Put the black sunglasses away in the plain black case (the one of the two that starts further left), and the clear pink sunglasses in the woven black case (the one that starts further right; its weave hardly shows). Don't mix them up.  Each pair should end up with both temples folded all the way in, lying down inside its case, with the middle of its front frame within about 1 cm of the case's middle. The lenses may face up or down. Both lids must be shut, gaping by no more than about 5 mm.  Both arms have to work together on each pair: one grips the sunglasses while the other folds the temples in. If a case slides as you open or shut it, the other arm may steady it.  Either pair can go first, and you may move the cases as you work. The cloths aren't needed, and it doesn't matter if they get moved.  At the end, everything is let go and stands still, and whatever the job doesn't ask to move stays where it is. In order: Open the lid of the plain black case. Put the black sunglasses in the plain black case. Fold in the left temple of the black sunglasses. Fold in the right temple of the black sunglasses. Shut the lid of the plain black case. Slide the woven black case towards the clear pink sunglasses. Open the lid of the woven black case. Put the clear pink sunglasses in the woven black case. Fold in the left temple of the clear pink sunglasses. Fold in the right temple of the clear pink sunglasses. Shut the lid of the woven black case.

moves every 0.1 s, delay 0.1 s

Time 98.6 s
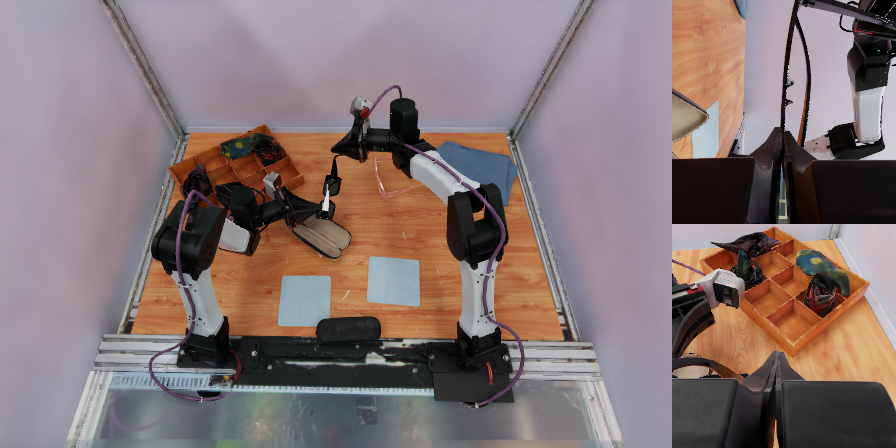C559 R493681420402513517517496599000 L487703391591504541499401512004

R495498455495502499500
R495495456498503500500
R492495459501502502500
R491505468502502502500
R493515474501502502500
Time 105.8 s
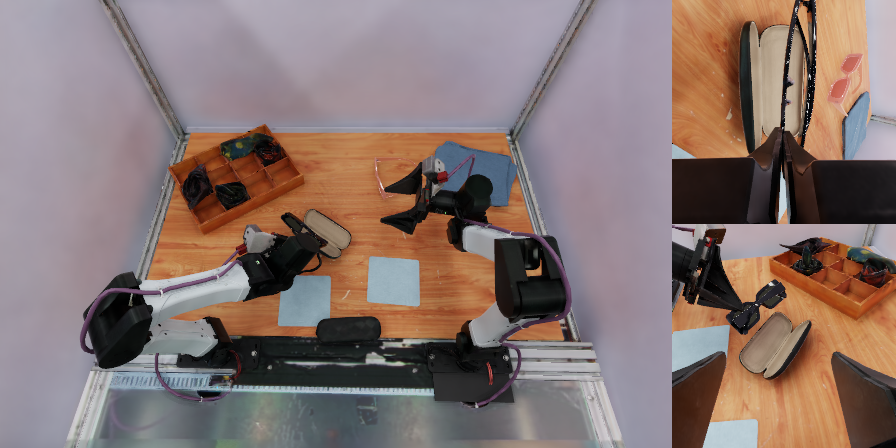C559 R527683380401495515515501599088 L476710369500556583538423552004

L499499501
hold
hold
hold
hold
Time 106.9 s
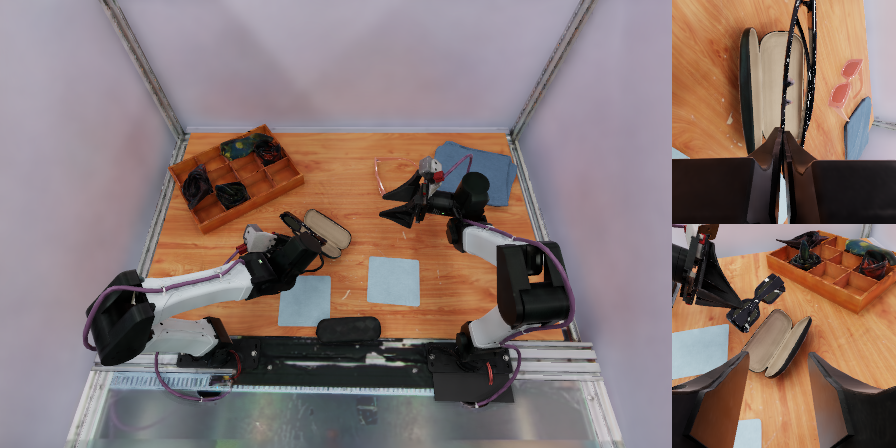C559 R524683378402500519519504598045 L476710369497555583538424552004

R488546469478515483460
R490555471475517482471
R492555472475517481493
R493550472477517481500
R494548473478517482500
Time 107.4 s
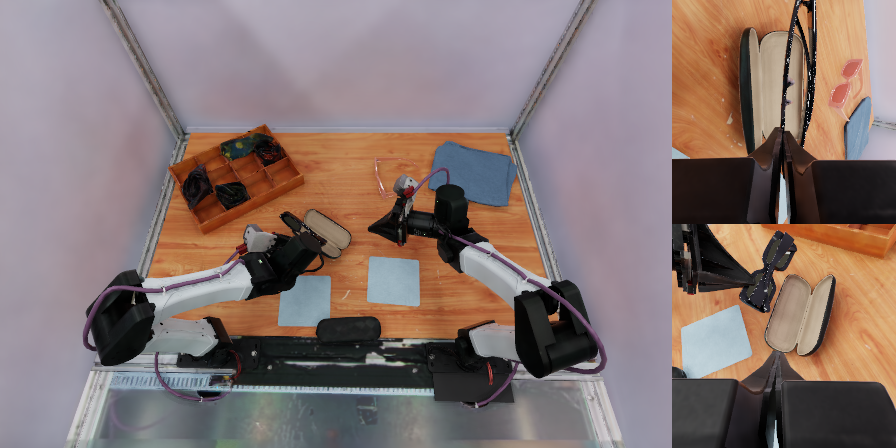C559 R517695367408525531537520591000 L476710369497555583538424552004

R494548473478518482500
R494552481482516486500 L500500502
R494554491486514490500 L500499504
R495552499490511493500 L500499505
R491545507494508497500 L501498507500500500498
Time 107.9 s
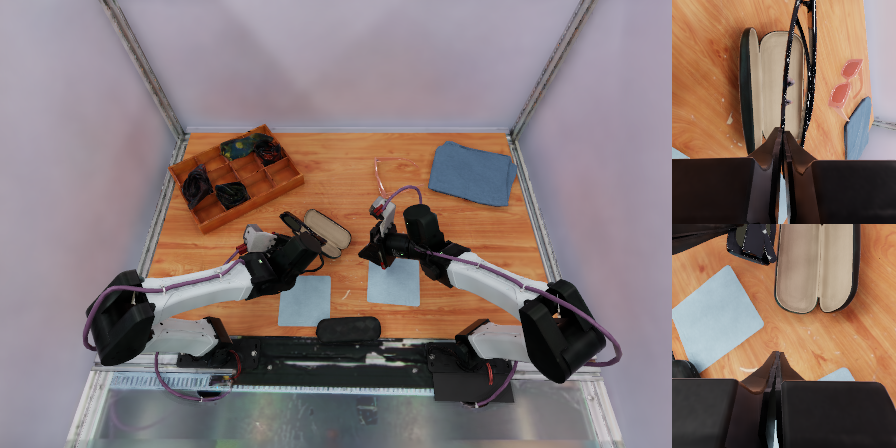C559 R512713360421550535553530579000 L476710369497555583538424552004

R485533513500505501500 L501498509
R480522516504503504500 L500498511500499500498
R479517516505502505500 L500498511
R479509516505501506500 L500497511499499499498
R477502517505501507500 L501497511
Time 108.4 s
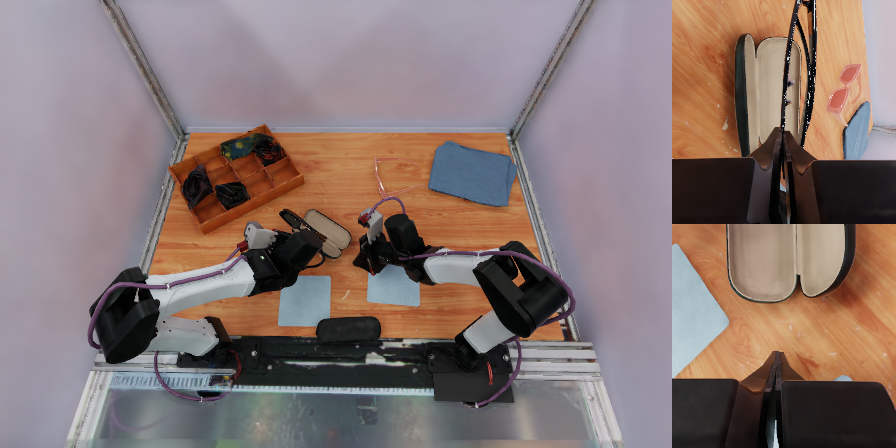C559 R508729363425556536559530575000 L475709372495555583538424553004

R475495518506500507500 L501498508
R473489520506500508500 L500500505
R472487519506500507500 L500501502
R473487520505500506500 L500501502
R472488519504500505500 L500500502
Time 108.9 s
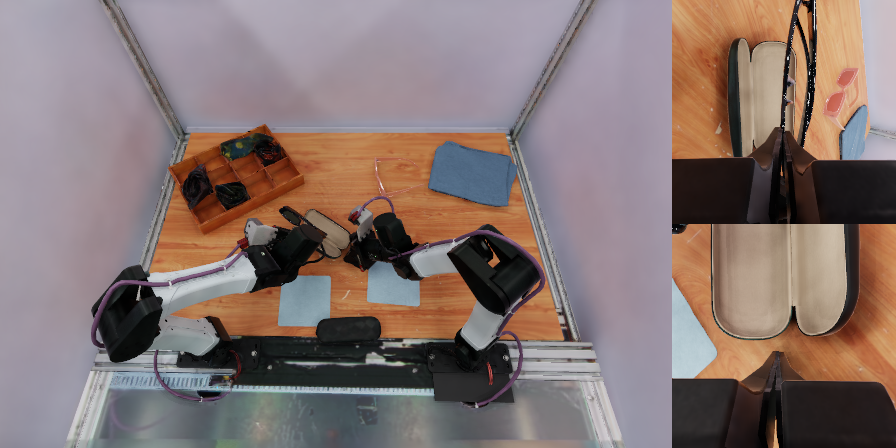C559 R501731369424554537558530576000 L476709374495555583537424553004

R472488519503500505500 L500500502
R480489513502500505500 L500500502
R487491508502500504500
R505488493502498502500
R517486482502496501500
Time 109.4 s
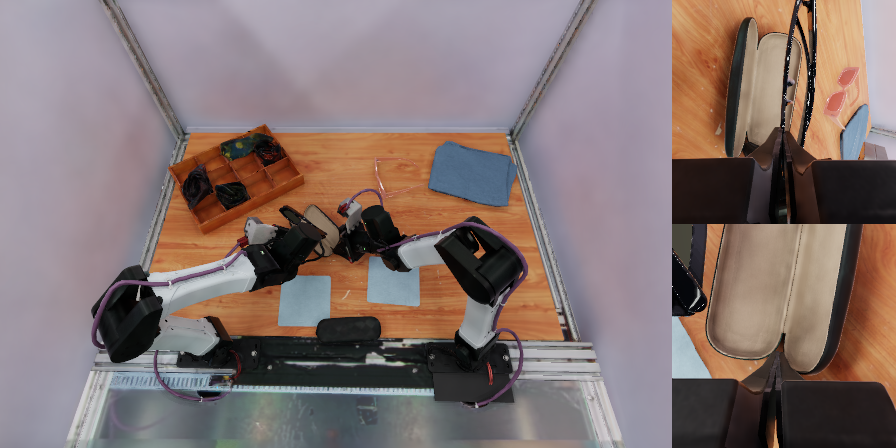C559 R496730373423552538558529576000 L476709374496556583537424553004

R528482472502494499500
R526482472503494499500
R526480472504489496500
R527483469503484493500
R526490468502484491500
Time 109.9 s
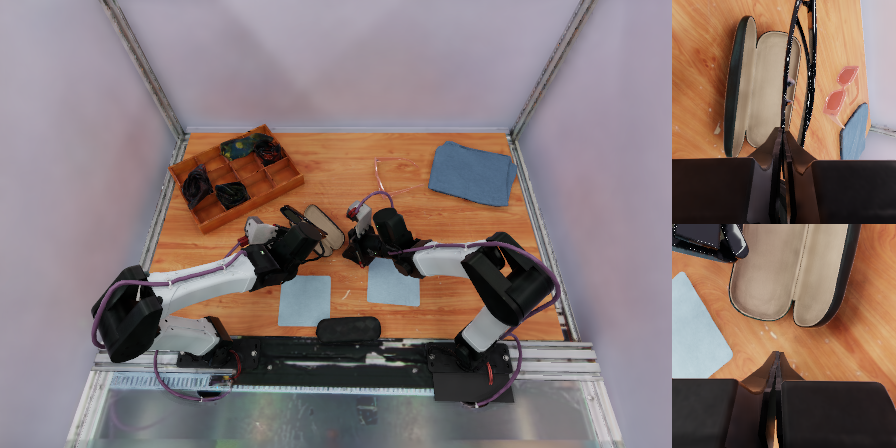C559 R504723366423554535554524581000 L476709374496556583537424553004

R528490463502481489500
R529492458501478486500
R532490454501475484500
R533484455502474484500
R523486468502479489500
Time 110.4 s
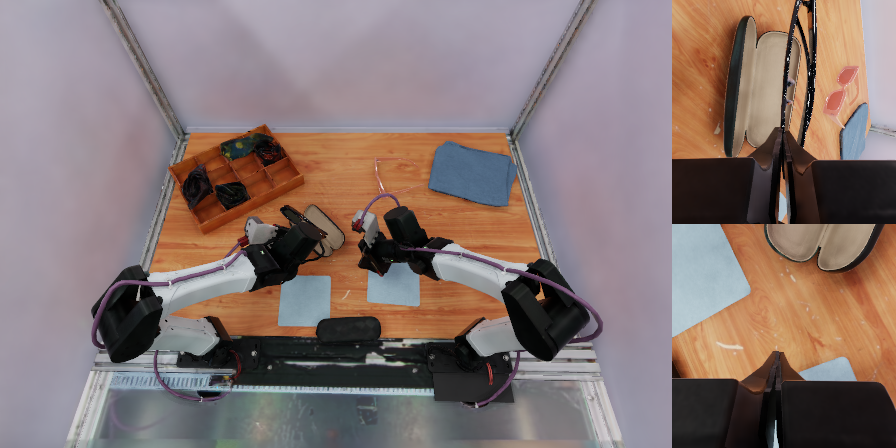C559 R514717355428565522538512592000 L476709374496556583537424553004

R524487466501479489500
R527489463500478487500
R521491469500482490500
R520486470501482492500
R519487471501483492500
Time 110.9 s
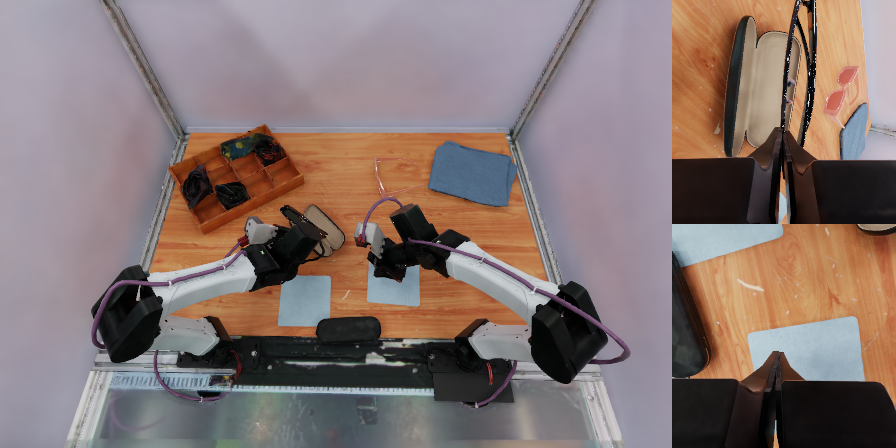C559 R521712346435575510521504598000 L476709374496556583537424553004

R519488470501483491500
R514489477501487494500
R512491479501488495500
R512494482500490495500
R511493483501490496500
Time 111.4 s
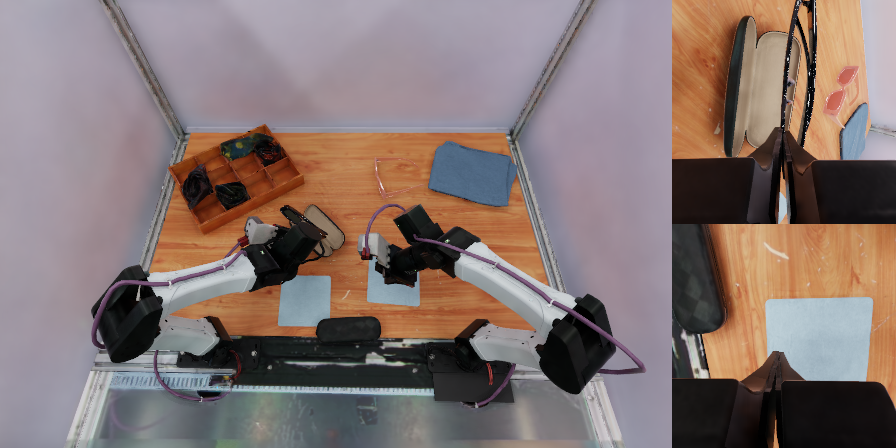C559 R527709339442581502507502600000 L476709374496556583537424553004

R508492485501491497500
R507492487501492498500
R506492488501493498500
R506493488501493498500
R506493488501493498500
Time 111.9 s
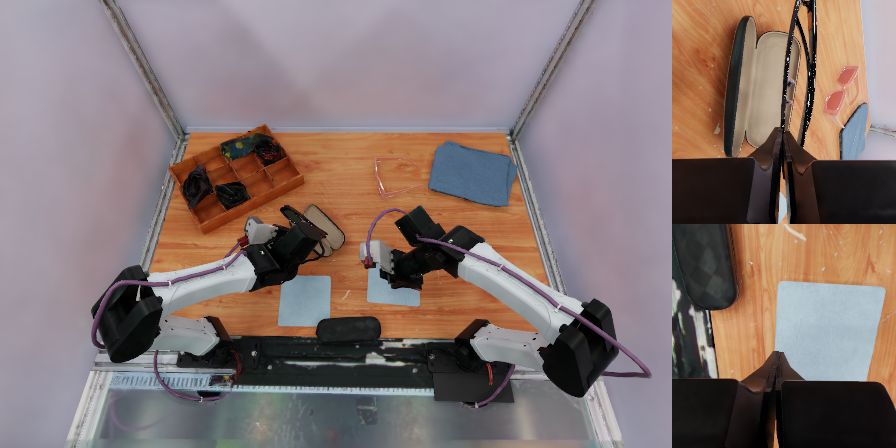C559 R530707336446584499499501600000 L476708374496556583537424553004

R504494490501495499500
R502495493500496500500
R501496494
R500496496
R499496496
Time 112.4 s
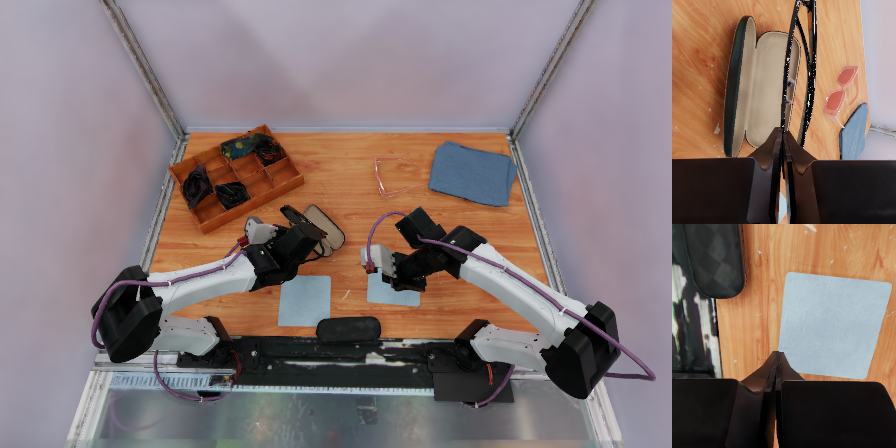C559 R531707335448586497496501600000 L476708374496556583537424553004

R498496497
R498496497
R498497497
R498498497
R498499497
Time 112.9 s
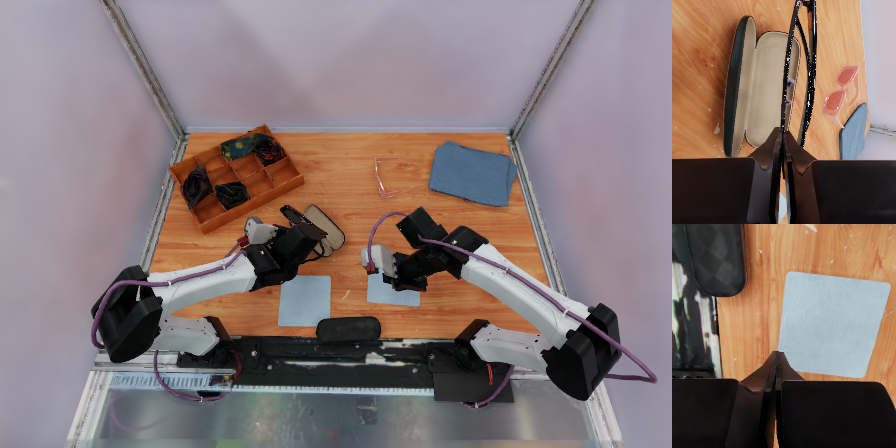C559 R531706334448585498495500600000 L476708374496556583537424553004

R498500498
R498500498
R499501499
hold
hold
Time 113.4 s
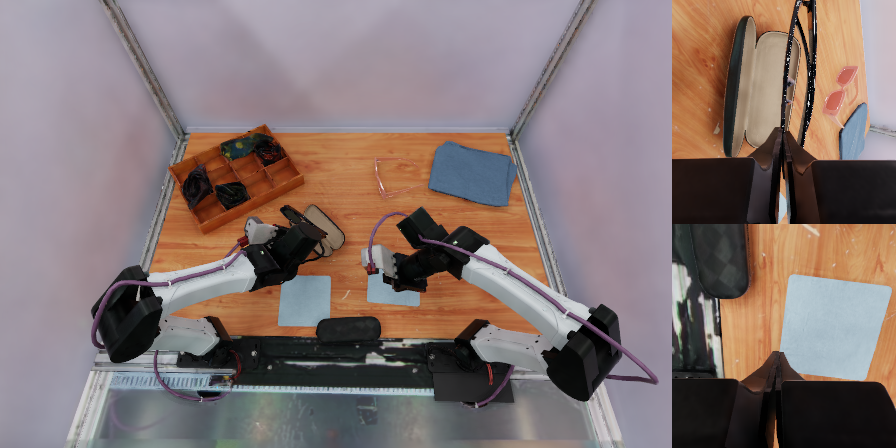C559 R531705334447585497494500600000 L476708374496556583537424553004

hold
hold
L505515501500504501498
L510528502500508501498
L511539502500509501498
L513540502500509500498
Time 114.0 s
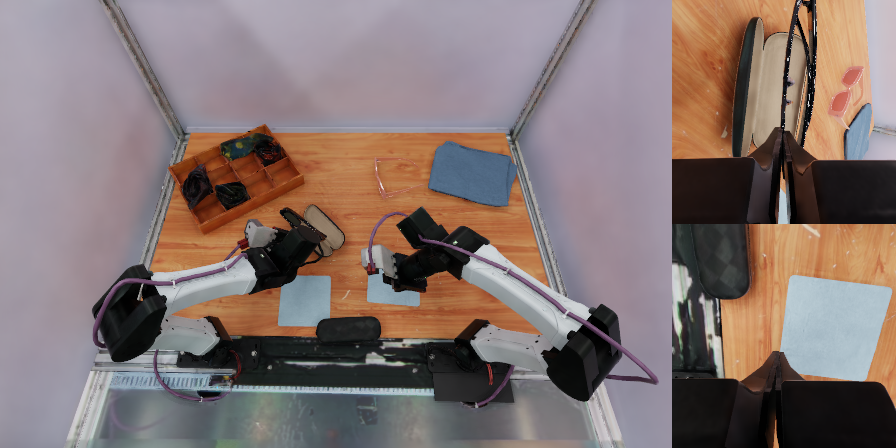C559 R531705334447585496494501600000 L475716374496557582540425553004

L515528503501508498498
L512516501502507496498
L509510499502506495498
L506508497502505496498
L505509496501504498498
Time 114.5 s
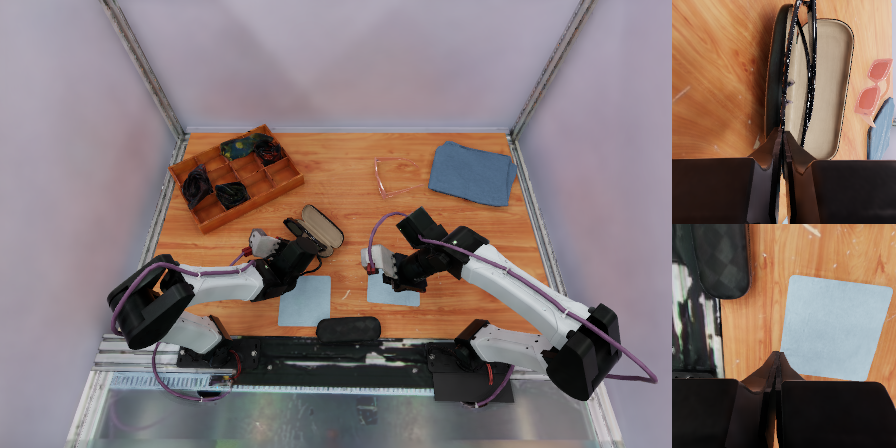C559 R531706334447585496494501600000 L474725373500556583541425551004

L505508497501504498498
L506507498500504499498
L508508500500504500498
L510509502499504500498
L511511503499504500498
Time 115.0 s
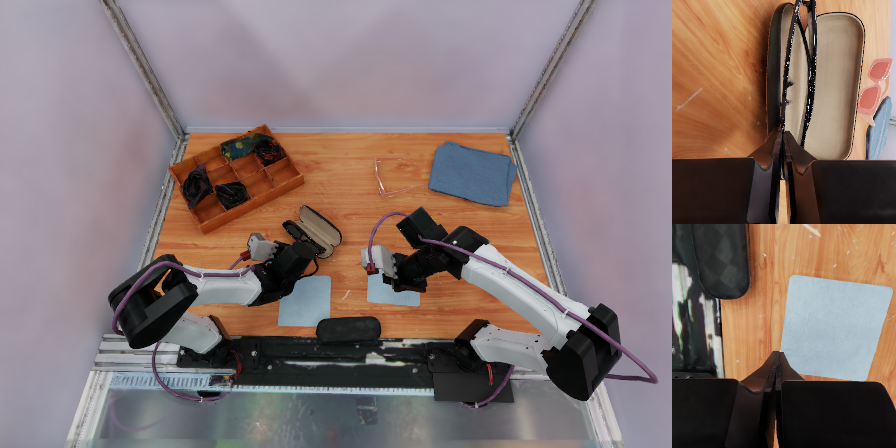C559 R531706334447585496494501600000 L474727373501555584540423550004

L511510503499504500498
L510508501499504500498
L508505501499504500498
L507503500499504501498
L507503500498504501498
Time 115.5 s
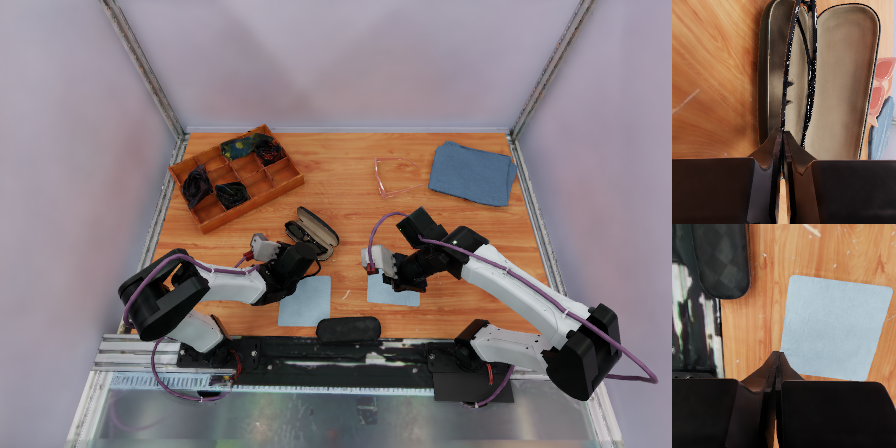C559 R531706334447585496494501600000 L475729373501555584540423550004

L507503499498504501498
L507503499498504501498
L507503500499503500498
L506502500499503500498
L505502499
L503502498
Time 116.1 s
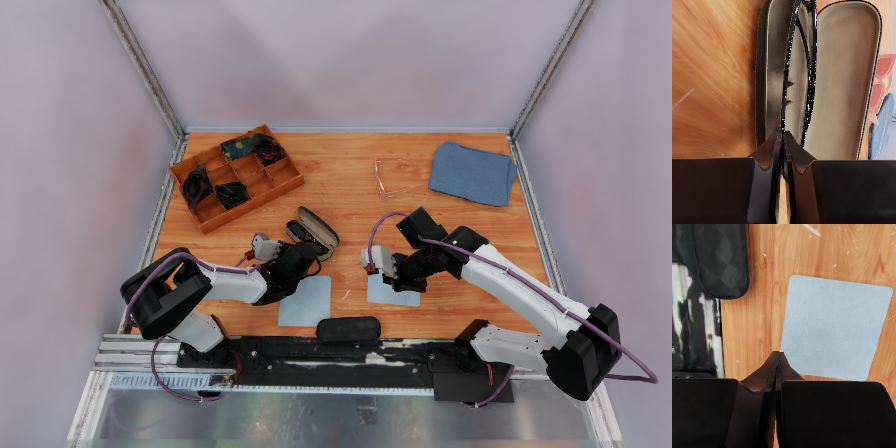C559 R531706334447585496494501600000 L476729374503554584541423549004

L503502498
L503502498
L502502499
L501502499
L500502498
L500502498
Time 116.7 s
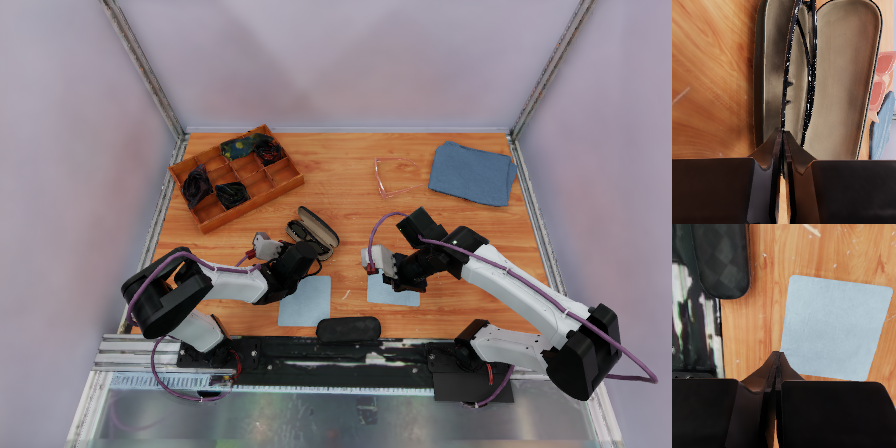C559 R531706334447585496494501600000 L477729374503555584541423549004

L500502498
L500502498
L500502498
L500501499
L499502499
L499501499
L500502499
L500501499
L499502499
L499502499499500501514
L499501499499500500508
L499501499499500500506
L500494504503498499500
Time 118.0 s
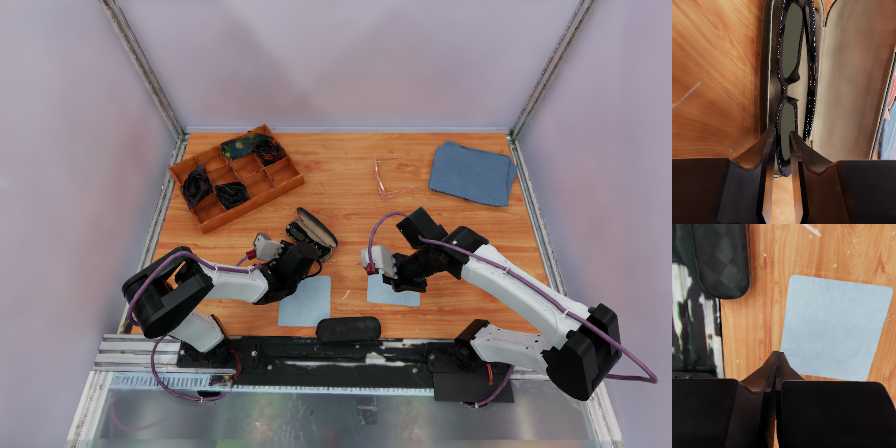C559 R531706334447585496494501600000 L477732372504558581544426551011

L500492505504498498500
L500492505504498498500
L500492505504498498500
L500493504503498498500
L500493504503498499500
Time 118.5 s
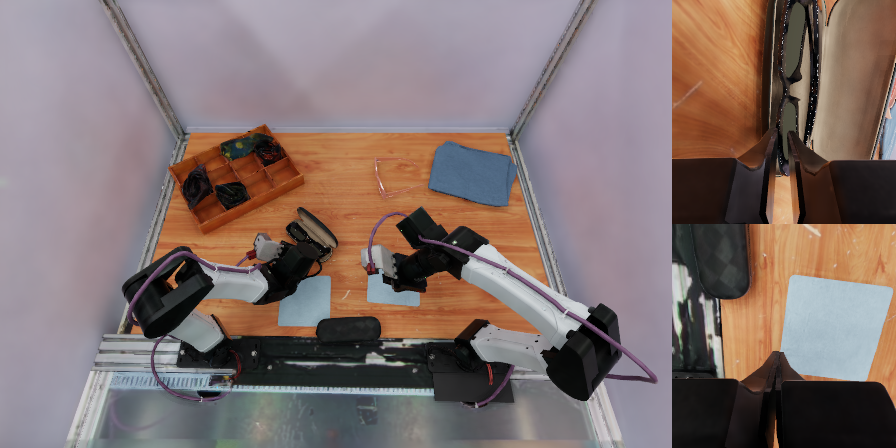C559 R531706334447585496494501600000 L477731372504558581543426551011

L496489501503498499500
L493484497503498499500
L489480493
L485483489
L487478492493501506500
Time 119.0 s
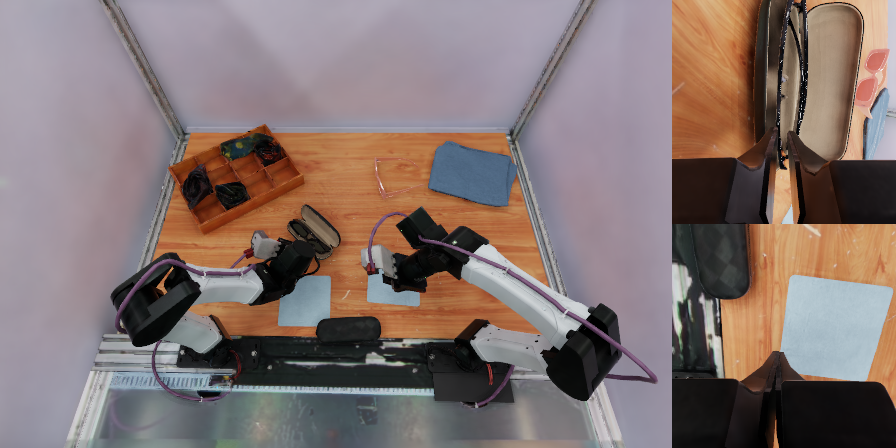C559 R531706334447585496494501600000 L476723373505553585539421547011

L490474495486503512500
L495476499480505517500
L499480502477507518500
L495498496473508521500
L492511492470509524500
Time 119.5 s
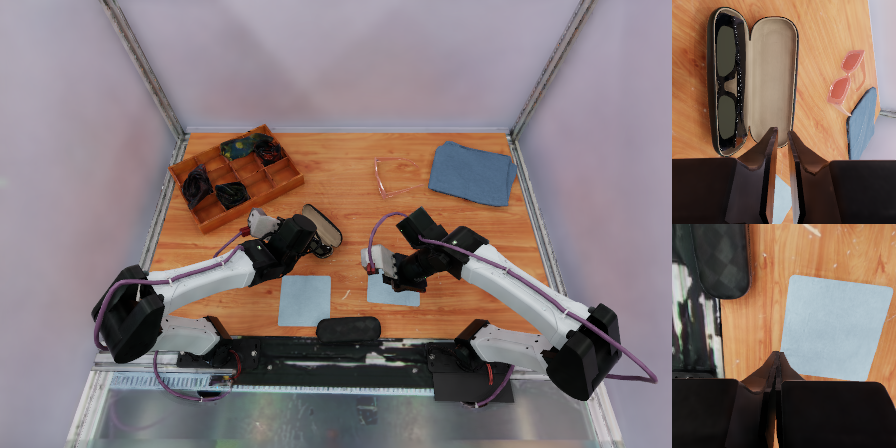C559 R531706334447585496494501600000 L478707377502562578547431554011

L492512490469510523500
L493505491470510521500
L493500492471509520500
L493499491471509520500
L492499490471509520500
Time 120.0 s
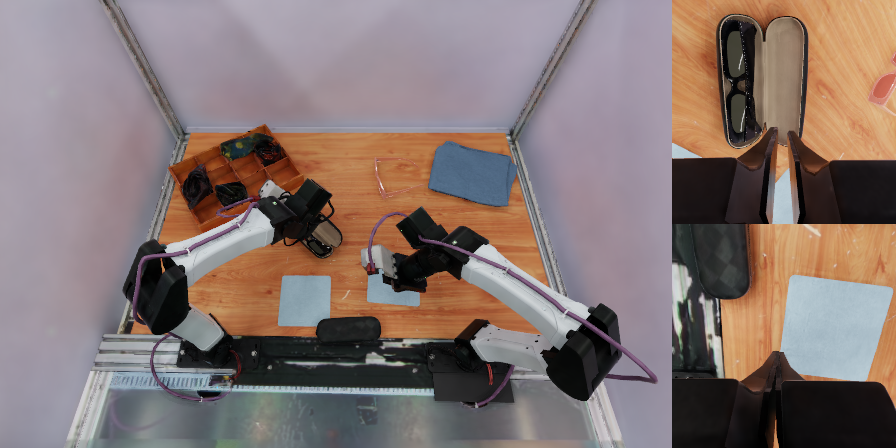C559 R531706334447585496494501600000 L480704381492580559564459565011

L491498489470509520500
L488502486476506515500
L487505483482504511500
L484509479486502507500
L488506483490502505500
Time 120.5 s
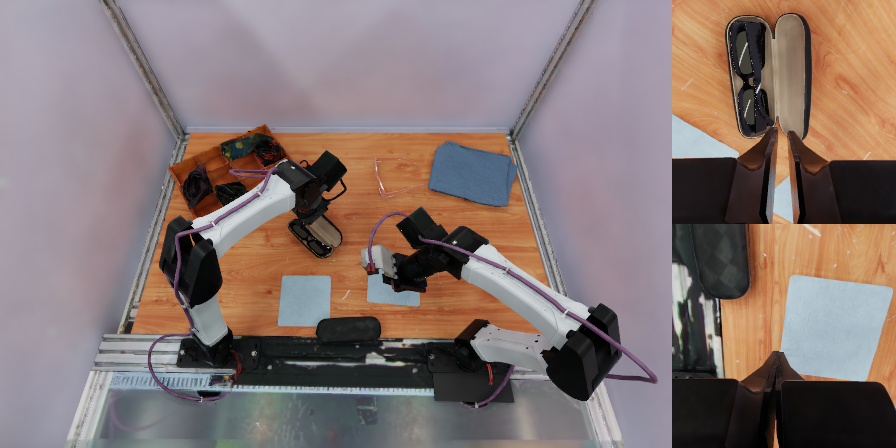C559 R531706334447585496494501600000 L479703381482589543573483566011

L492504488492501503500
L494503491494501502500
L495503493495500501500
L498502497497500500500
hold
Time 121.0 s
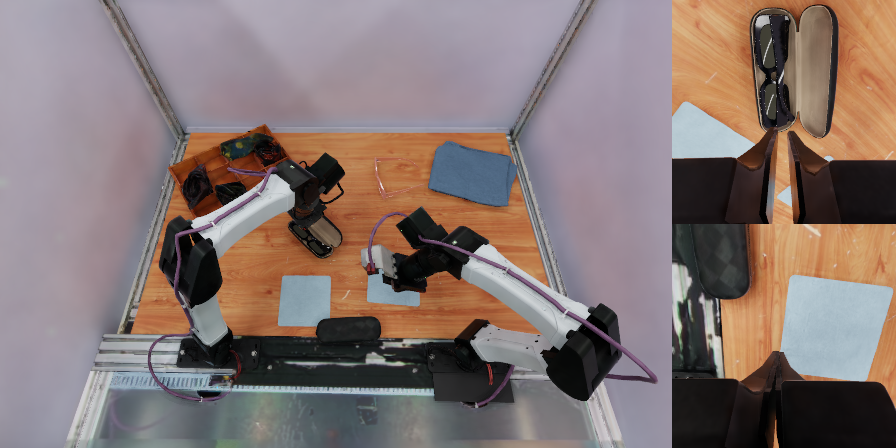C559 R531706334447585496494501600000 L477704378481590538574488567011

hold
hold
hold
hold
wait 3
R500500500501500500540 L505507513498498503540
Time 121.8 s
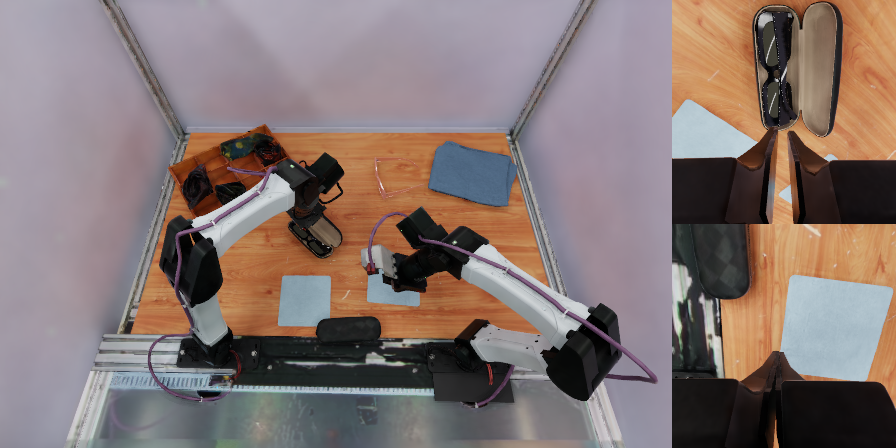C559 R531706334447585496494501600004 L478704378481591537574488567017

R500500500501500500540 L509514525495497506540
R500500500500500500540 L510519531494496508540
R500499500500500500540 L505530526493496508540
R500499500501500500540 L500534517493496508535
R500499500501500500532 L498529512495496507519
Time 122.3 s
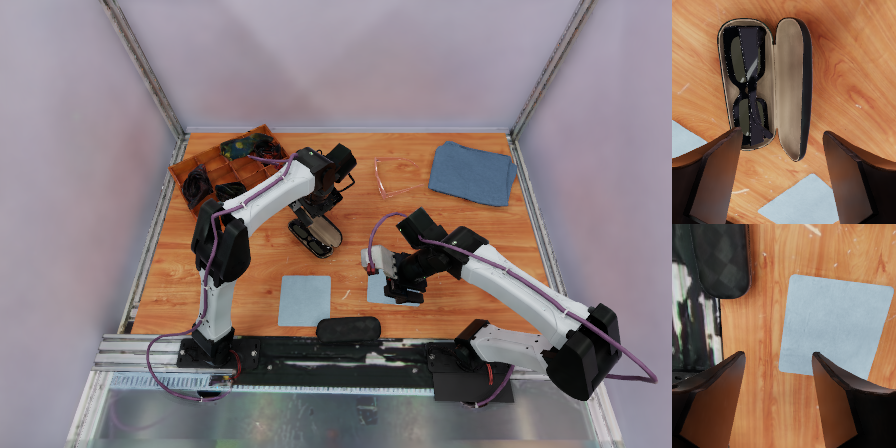C559 R531706334447585496494501600078 L483713389475592531572497569087

R500499500500500500510 L499532509498497505500
R499499500500500500505 L498537504499498503500
L497536502501498502500
L496529501501498502500
L496519501
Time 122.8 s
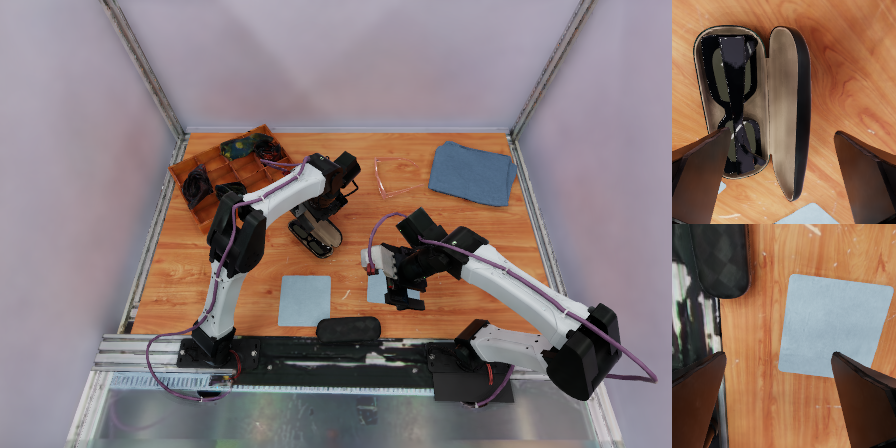C559 R531706334447585496494501600088 L483724391472592527572502570088

L488509494
L479504484
L471491476501498502500
L471472477503498500500
R500500500 L500500500500500500500
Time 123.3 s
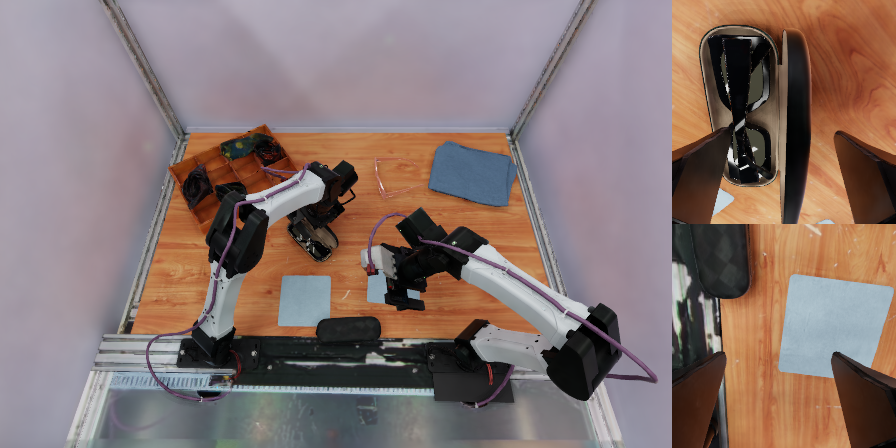C559 R531706334447585496494501600088 L482729389470592526572504570088

L500500500
L512503513
L505509505
L499505496
L499501497
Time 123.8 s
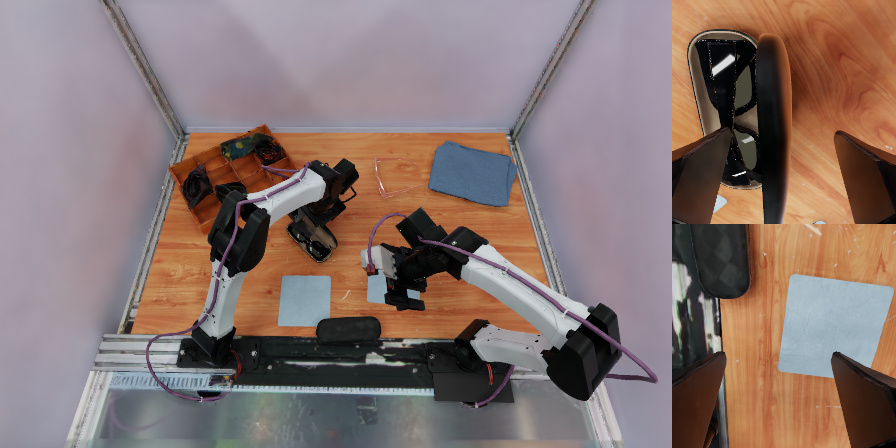C559 R531706334447585496494501600088 L482728390470592526571503570088

L499501497
L499498496500500501500
L499495496501501502500
L501494499
L503493501
L505493505502500501500
L506496506
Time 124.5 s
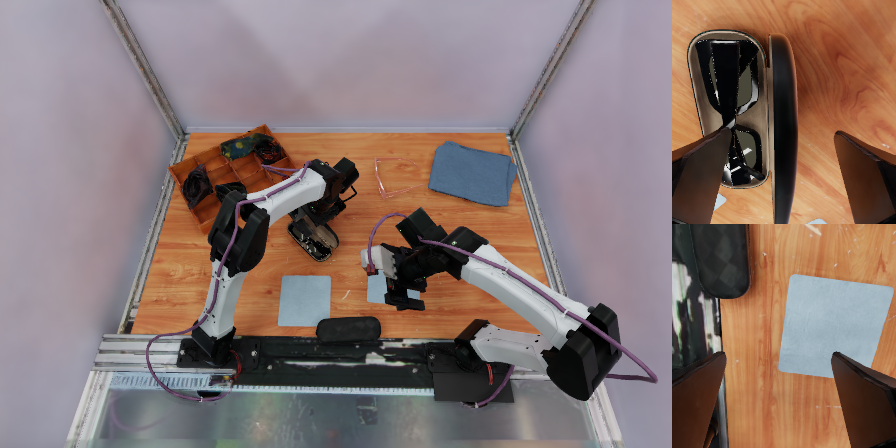C559 R531706334447585496494501600088 L483726391471592527571502570088

L505502505
L505505504500500502500
L504506503
L503506501
L502507500
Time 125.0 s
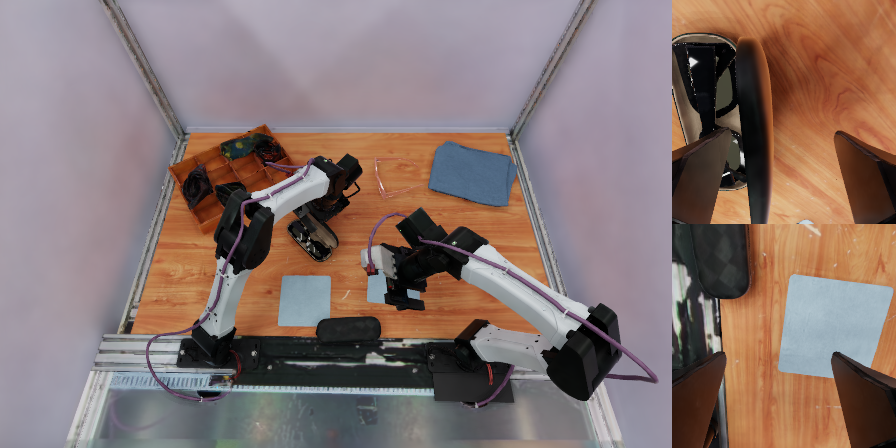C559 R531706334447585496494500600088 L485728394471592527571502570088

L502508500
L502509500
L501511499
L499510497
L496511495
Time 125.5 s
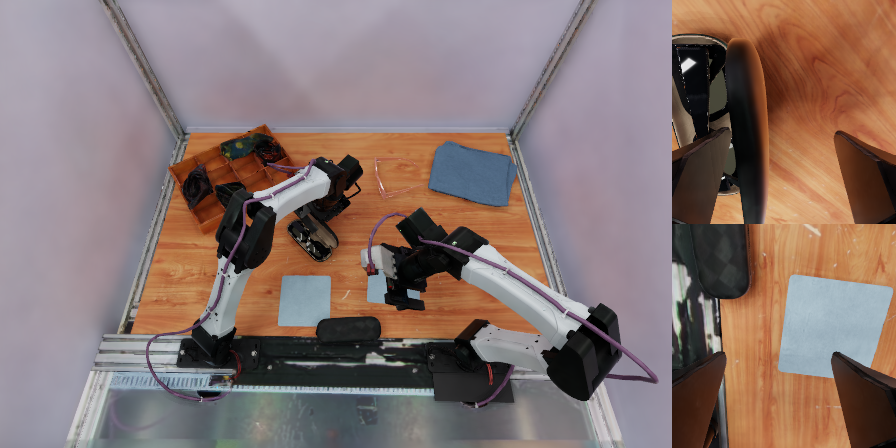C559 R531706334447585497494500600088 L485729394472592528571501570088

L493509491
L492506490
L491502489
L490497490
L493492492
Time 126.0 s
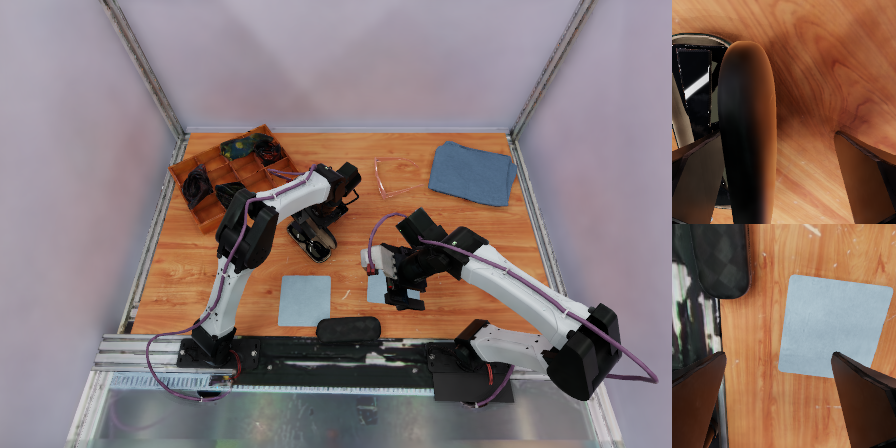C559 R531706334447585497494500600088 L483735391470592525571504570088

L494489494
L495490493501500501500
L494492492500500502500
L494488492
L494484492
L494478492
L494472492
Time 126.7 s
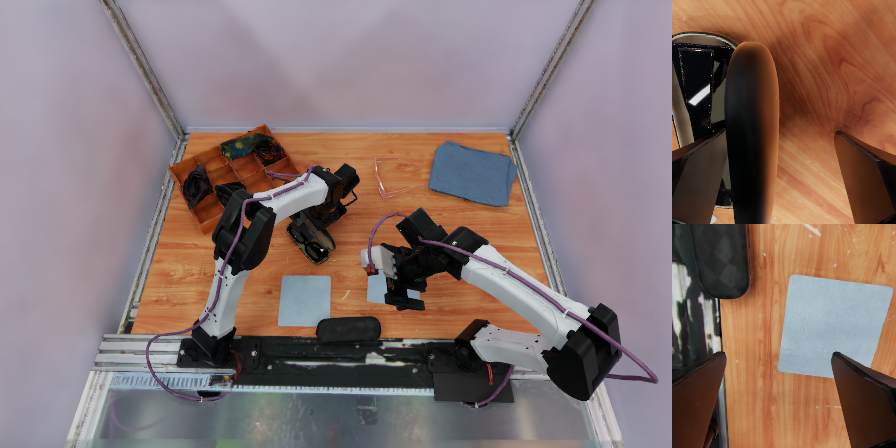C559 R531706334447585497494500600088 L482734391470592526571504570088

L493466493502500501500
L493462493503500500500
L491464491504501499500
L490469490504501499500
L488476489
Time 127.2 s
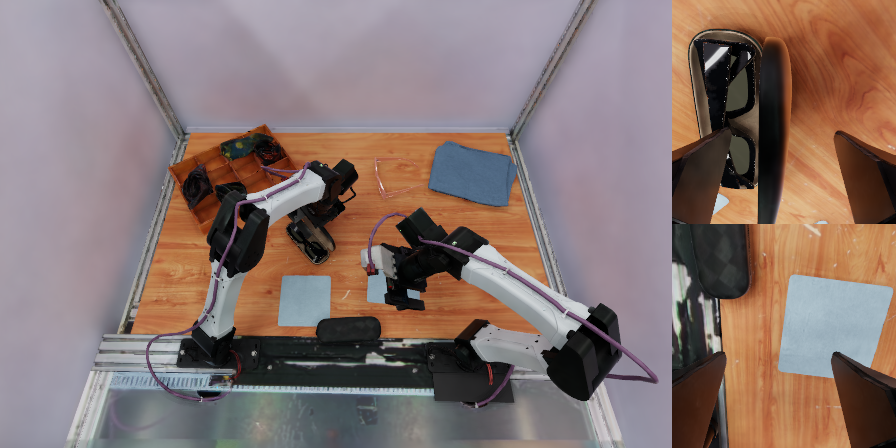C559 R531706334447585497494500600088 L482726390472592527572501570088

L488486488
L488493488
L488495488499500503500
L486495487
L486492488
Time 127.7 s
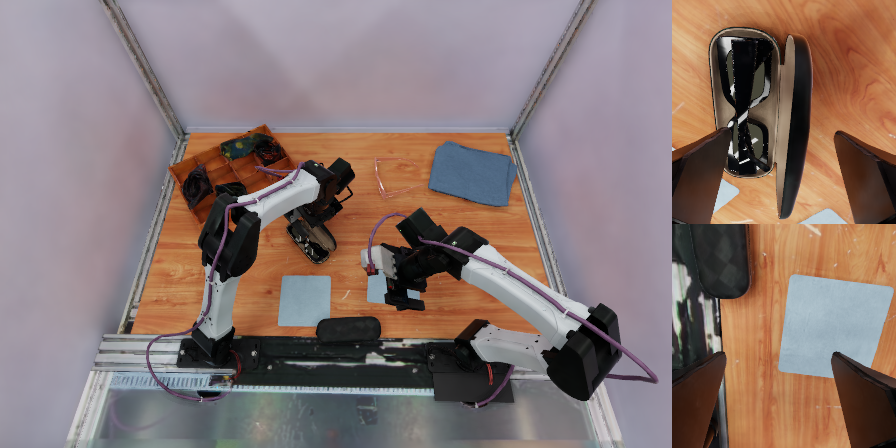C559 R531706334447585496494501600088 L480724387471592527572502570088

L487491489
L490490493
L492491496
L493493496
L492494496
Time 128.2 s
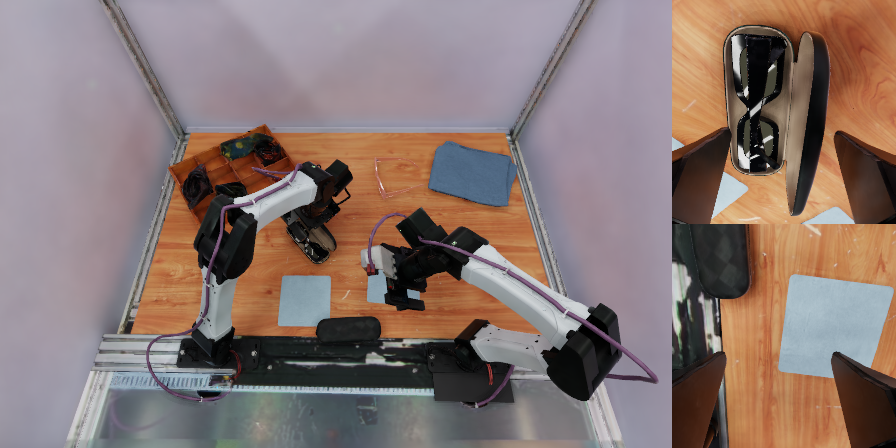C559 R531706334447585496494501600088 L478723385471592526572503569088

L493494496
L494494497
L496494500
L496497501
L497501500
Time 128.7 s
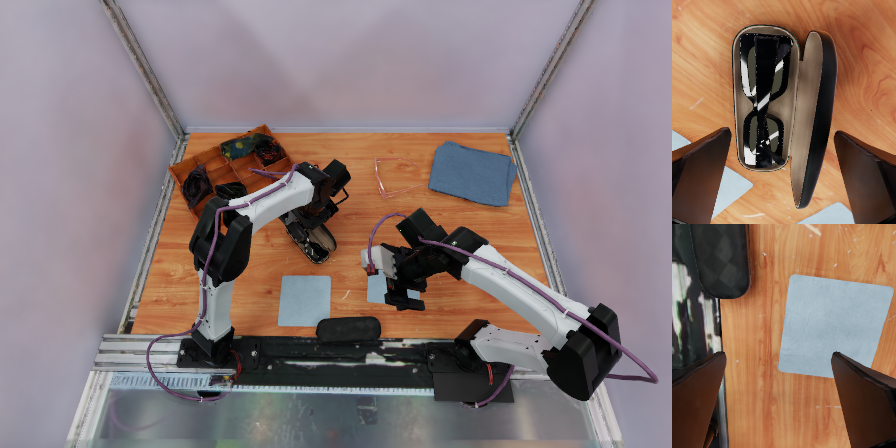C559 R531706334447585496494501600088 L477721385471592528572501569088

L497502500
L498502500
hold
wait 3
R500500500500500500492 L496500497500503500500
R500500500500500500492 L492499494500507500500
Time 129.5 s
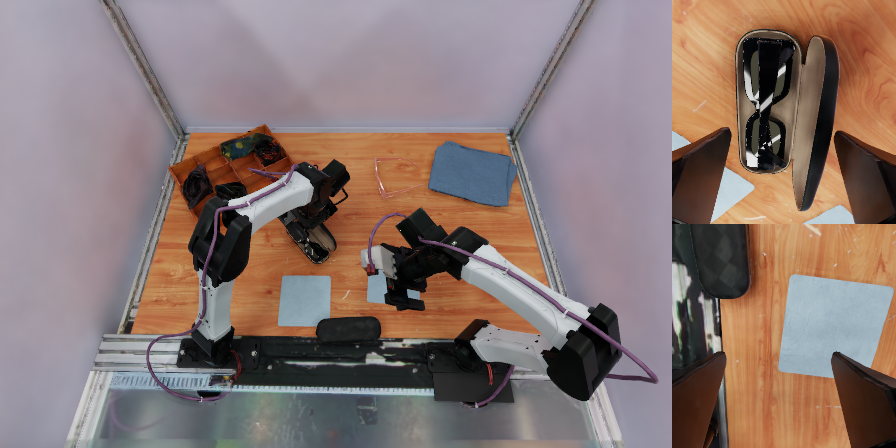C559 R531706334447585496494501600084 L475722384470591527573503569088

R500500500500500500494 L490497492500506500500
L492491495501505498500
L489491492501503498500
L486493488
L483498484
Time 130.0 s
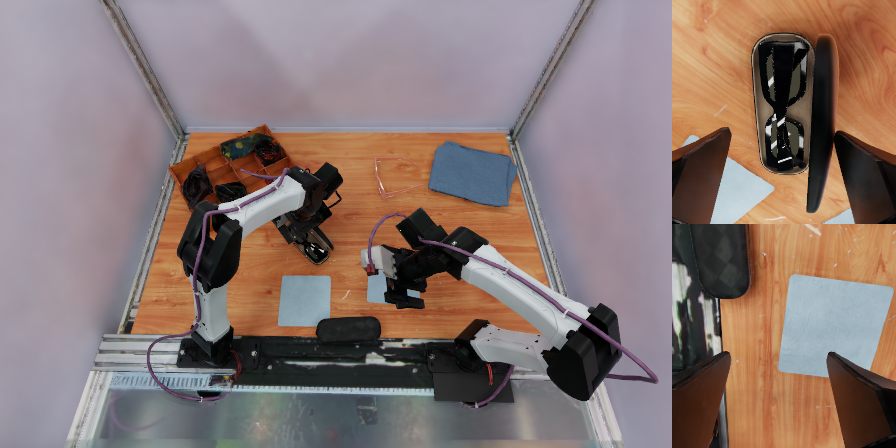C559 R531706334447585496494501600081 L471721381471591529575503566088

L482503483
L484509485
L487513488
L491514492
L494514495502500497500
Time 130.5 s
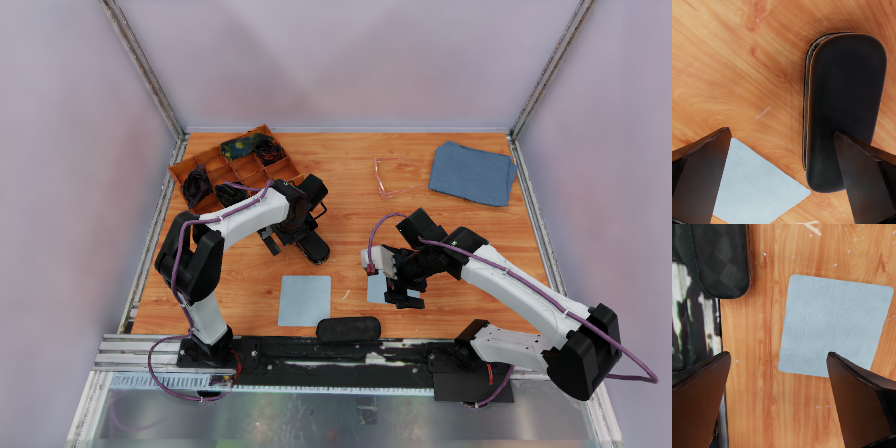C559 R531706334447585496494501600081 L462724372469591527575506565088

L498514499503500497500
L502514502503500496500
R487502492501500498500 L505509504503501496500
R475504485502500497500 L505508504502501497500
R464506479503500496500 L504508503
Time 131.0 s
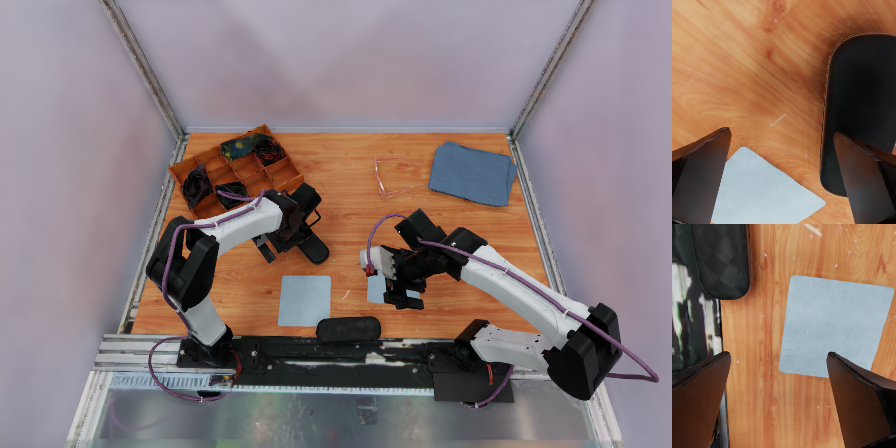C559 R528706331448585496491500600081 L460726371471591529576504565088

R471506487503503496500 L504508503
R471506491503507496500 L504508503
R468505492504508496500 L504508503
R461504488505507496500 L504508502
R465500491505506498500 L504508502
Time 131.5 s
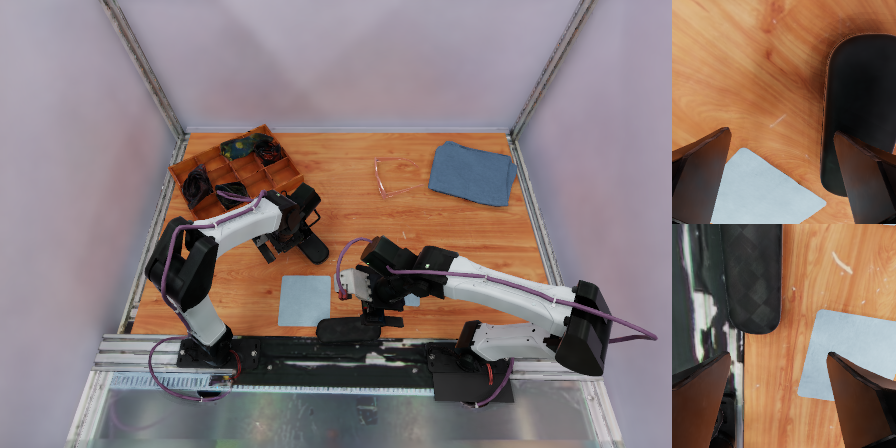C559 R517711321456590496488499599081 L460726371471591529576504565088

R461495494506507500500 L504498502
R459493495507507501500 L505490503
R457494493507506500500 L505483503
R460495491506504500500 L506478504
R473494498504505501500 L506472504
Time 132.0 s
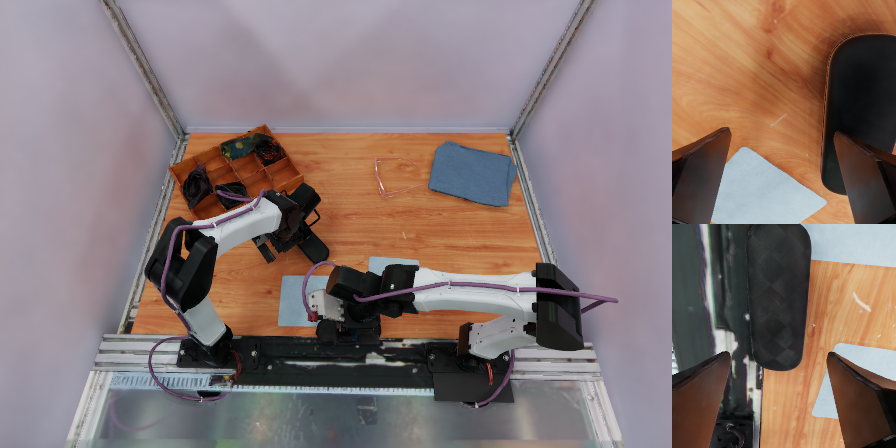C559 R505713314461592500489495599081 L460725371471591529576504565088

R482491504504505503500 L505471503
R488490507503504504500 L504472502
R490491506503503504500 L504474502
R490491506502502504500 L504477502
R490491505502502503500 L504479502
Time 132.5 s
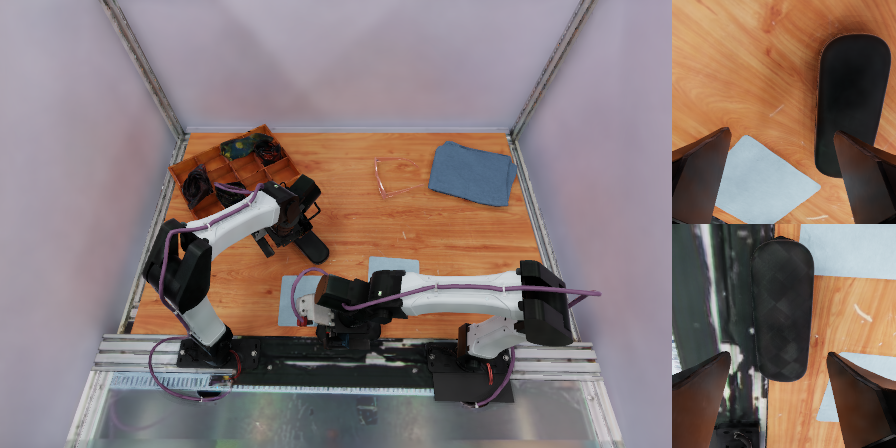C559 R503713314462592503492493599081 L460719372471591529576504565088

R491491504502501503500 L504479502
R493494503 L505479502
R498499502 L505479502
R501502500 L505482503
R501502500 L505485502
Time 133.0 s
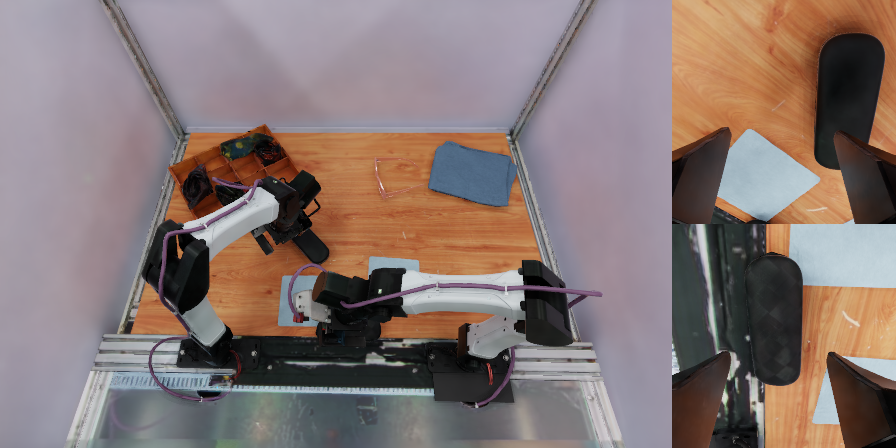C559 R500711316459591505494491599081 L460716372470591528576505565088

R501502500 L505487502
L505487503502499497500
L506487503502499497500
L506487504502499497500
L506489504502499497500
